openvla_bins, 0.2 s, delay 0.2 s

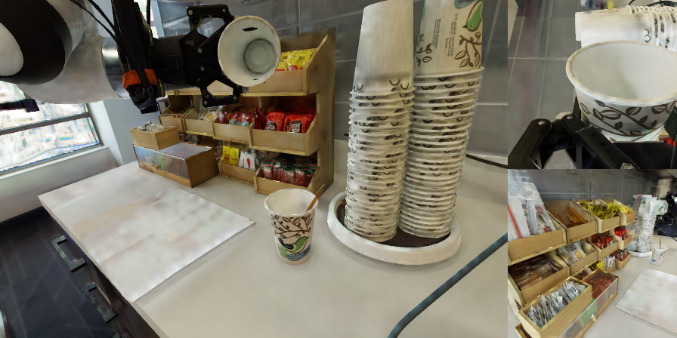R 9 -179 393, 99 -13 5, 10 93 36, 73. Camera 335, -11 -91 -39

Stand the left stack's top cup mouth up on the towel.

116 142 136 100 129 134 214
